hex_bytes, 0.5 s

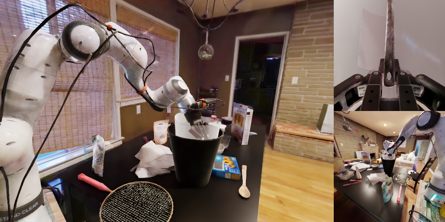R 190 297 717, 45 81 -38, 71 -6 71, 17. Camera 532, 0 21 98, 100 -1 0

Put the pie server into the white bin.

8547FE86D7F37FB7F6F4F
